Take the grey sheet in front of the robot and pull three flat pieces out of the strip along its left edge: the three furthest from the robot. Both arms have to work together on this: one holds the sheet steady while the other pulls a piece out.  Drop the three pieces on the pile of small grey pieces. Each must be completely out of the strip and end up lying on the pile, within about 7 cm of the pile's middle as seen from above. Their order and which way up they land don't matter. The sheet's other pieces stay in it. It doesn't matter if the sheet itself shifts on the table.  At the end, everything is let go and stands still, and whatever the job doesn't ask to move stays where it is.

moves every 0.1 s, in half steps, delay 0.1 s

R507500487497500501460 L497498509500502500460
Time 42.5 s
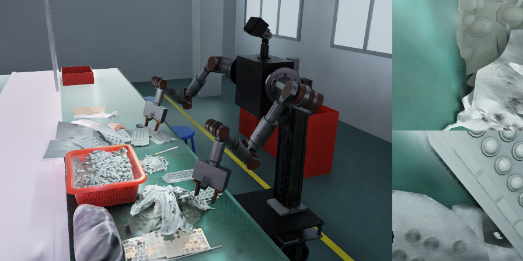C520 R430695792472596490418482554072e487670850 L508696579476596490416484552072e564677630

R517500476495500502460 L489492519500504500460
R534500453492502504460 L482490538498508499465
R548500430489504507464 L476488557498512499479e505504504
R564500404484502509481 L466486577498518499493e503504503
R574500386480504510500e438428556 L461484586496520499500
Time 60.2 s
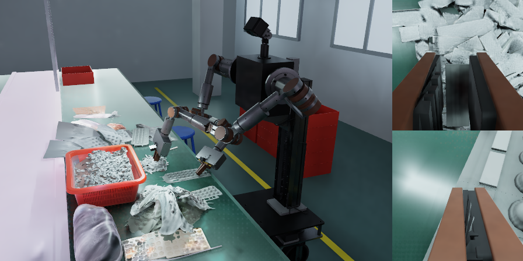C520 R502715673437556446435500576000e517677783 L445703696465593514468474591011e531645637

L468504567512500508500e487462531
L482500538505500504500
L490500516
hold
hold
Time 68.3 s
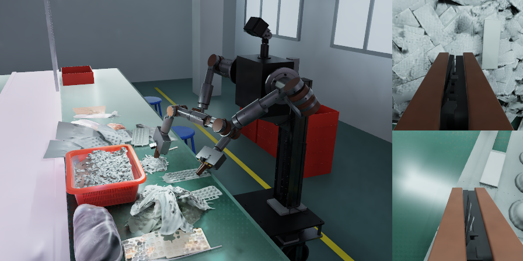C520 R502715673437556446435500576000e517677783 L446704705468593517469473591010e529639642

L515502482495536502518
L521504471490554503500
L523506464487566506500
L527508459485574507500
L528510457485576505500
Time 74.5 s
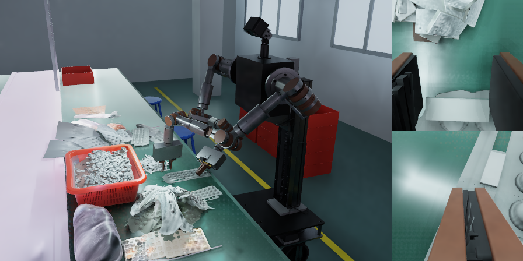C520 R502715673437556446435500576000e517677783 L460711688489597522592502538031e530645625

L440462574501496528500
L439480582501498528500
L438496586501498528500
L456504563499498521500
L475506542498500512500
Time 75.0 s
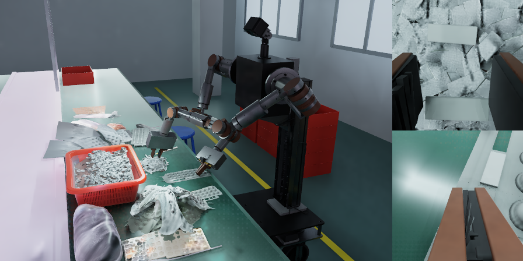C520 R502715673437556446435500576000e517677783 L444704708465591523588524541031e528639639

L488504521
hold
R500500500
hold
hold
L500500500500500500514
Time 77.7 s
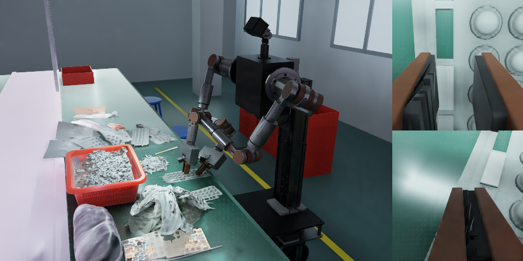C520 R502715673437556446435500576000e517677783 L488712670483598493463500593016e552671629

L509520499e502502477
L503508499e494496481
hold
hold
hold
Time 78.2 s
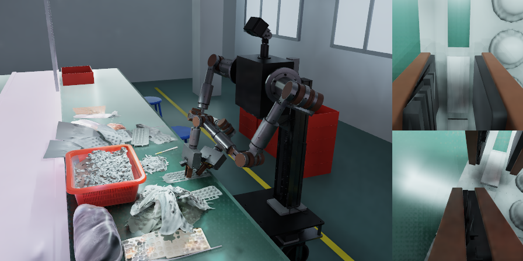C520 R502715673437556446435500576000e517677783 L490716669483598492463501593016e554673625

L499502502
L497506501499502502500
L498506499
L500506500
L500506500
L500504500e496498492
L500504500e494498492
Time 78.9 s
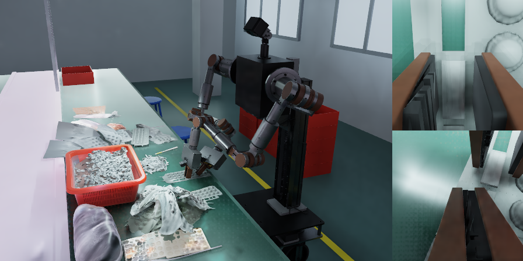C520 R502715673437556446435500576000e517677783 L489717670482598493463500593016e554673625

hold
L500504500
L499504502
hold
hold
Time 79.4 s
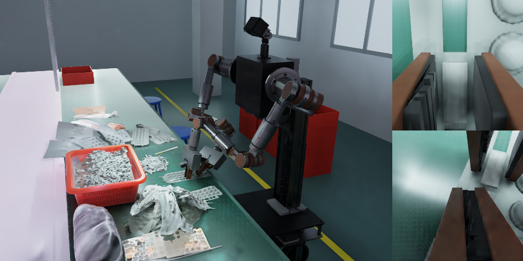C520 R502715673437556446435500576000e517677783 L489718669482598492464501593016e554673624

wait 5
L500502500
L500502500500500500495
L500500500500500500495
L500500500500500500495
R500500500 L500502500500500500495
L500500500500500500495
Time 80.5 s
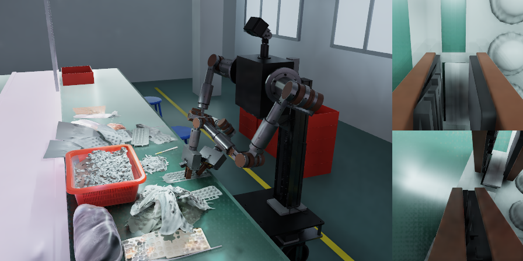C520 R502715673437556446435500576000e517677783 L489718669482598492464501593011e554673624

L500500500500500500507
hold
L500496500
L500492500
L492490497
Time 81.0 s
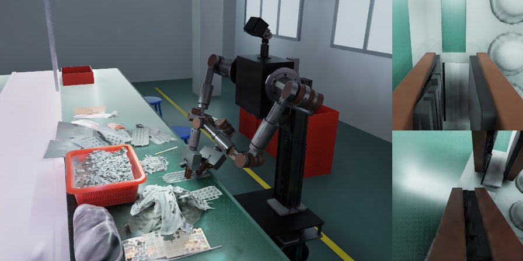C520 R502715673437556446435500576000e517677783 L489718669482598492464501593011e554672624

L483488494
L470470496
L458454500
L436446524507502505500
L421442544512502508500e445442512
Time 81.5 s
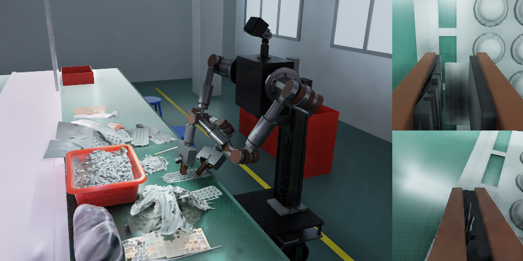C520 R502715673437556446435500576000e517677783 L481711669482598493464500593011e547667626

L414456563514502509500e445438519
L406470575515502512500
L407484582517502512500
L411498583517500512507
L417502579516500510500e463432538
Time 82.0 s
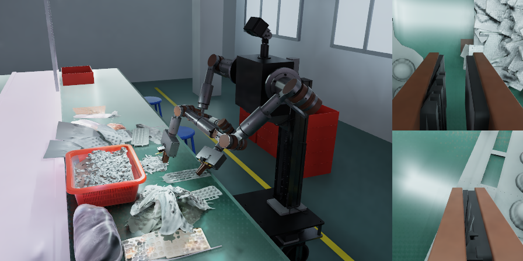C520 R502715673437556446435500576000e517677783 L457703689472596508466482592008e536653634

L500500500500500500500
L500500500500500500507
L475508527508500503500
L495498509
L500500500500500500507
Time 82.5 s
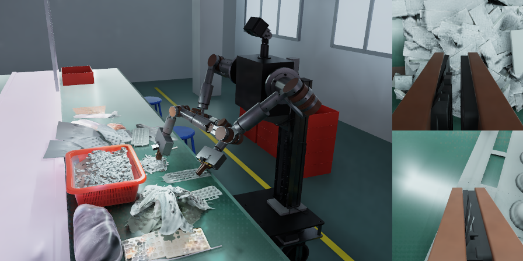C520 R502715673437556446435500576000e517677783 L450704697469594514467475591004e532646638

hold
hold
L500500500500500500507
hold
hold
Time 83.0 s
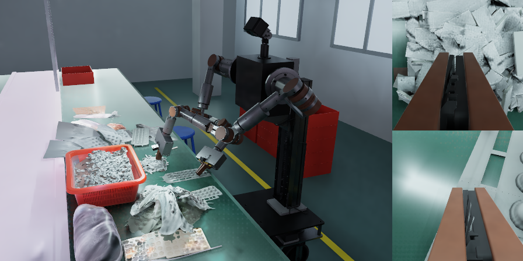C520 R502715673437556446435500576000e517677783 L450704696469594514467476591000e532646637

hold
L509500493496506499519
L517500483494510498519
L531504466489518496500
L546508455483526494500e498508451
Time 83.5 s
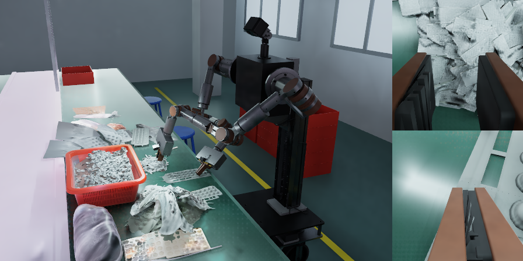C520 R502715673437556446435500576000e517677783 L452703693471595512472479594019e532647635

L550512448483528494500e502512448
L552516444481530493500
L550522450481530493500
L546526455483528494500
L534530463489516496500
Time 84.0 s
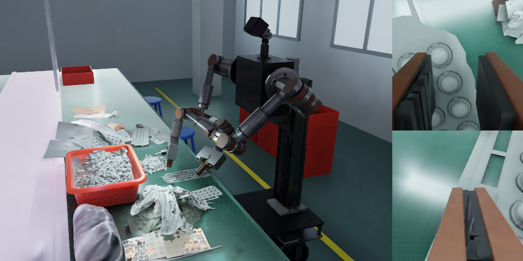C520 R502715673437556446435500576000e517677783 L466707680479598503499497600019e534651623

R500502500 L523532476496506499500e527538495
L513524488e526534509
L508520496
L502508501
hold
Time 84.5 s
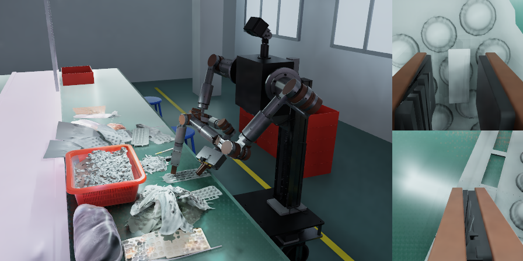C520 R502715673437556446435500576000e517677783 L471714675481598500504501600019e538657621

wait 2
L500502500
L500504500
L500508500499502497500
L498508499
L498506499e509510512
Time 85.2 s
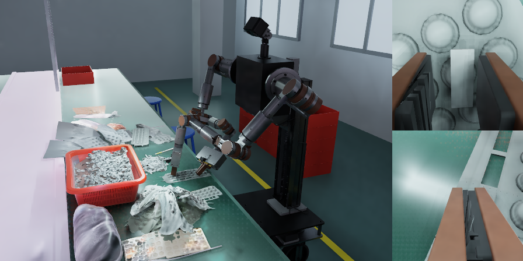C520 R502715673437556446435500576000e517677783 L471715675482598500505501600019e538658621

R500500500 L500506500e511512512
L503508503
L499506502
hold
L500502500
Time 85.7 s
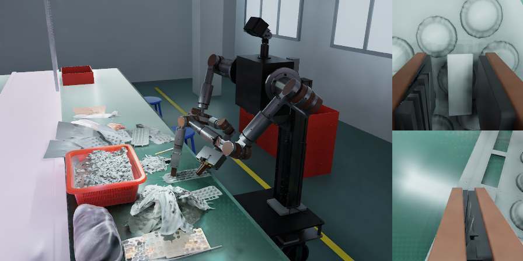C520 R502715673437556446435500576000e517677783 L471716675482598500505501600019e539659623

L500504500
L500504500
L500504500
R500500500
hold
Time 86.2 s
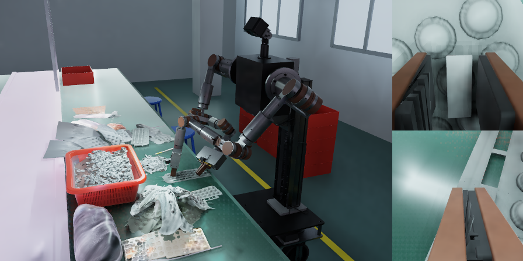C520 R502715673437556446435500576000e517677783 L471717675482598500505501600019e539659623

hold
hold
L500500500
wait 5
L500500500500500500495
L500500500500500500495
L500500500500498500495
L500500500500500500495
L500500500500500500495
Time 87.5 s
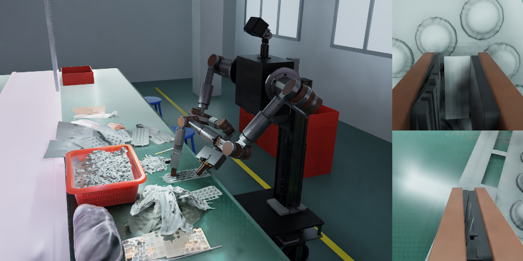C520 R502715673437556446435500576000e517677783 L471717675482598500505501600012e539659623

L500500500500500500495
L500500500500500500495
L500500500500500500508
hold
hold
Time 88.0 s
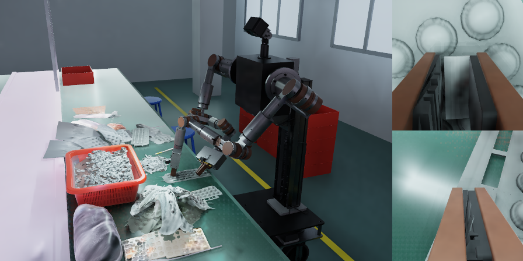C520 R502715673437556446435500576000e517677783 L471717675482598500505501600012e539659623

hold
L500496500
L500494500
L500490500
L500486500
L500492500
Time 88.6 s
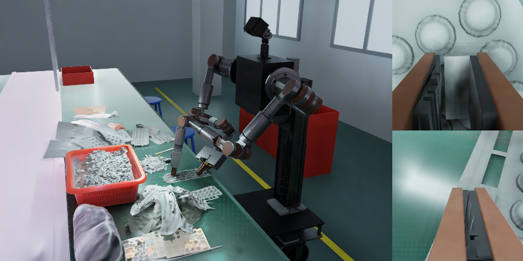C520 R502715673437556446435500576000e517677783 L471716675482598500505501600012e539659623

hold
hold
hold
L497492503
L494486506
L484474516503500503500
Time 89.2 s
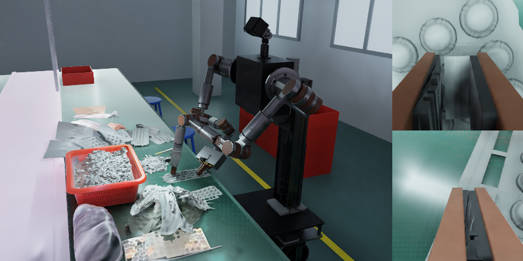C520 R502715673437556446435500576000e517677783 L470714676482598500505501600012e538658624

L474464525506500506500
L458464540507500509500
L448464552509500510500
L443472558509500510500
L438480561509500510500
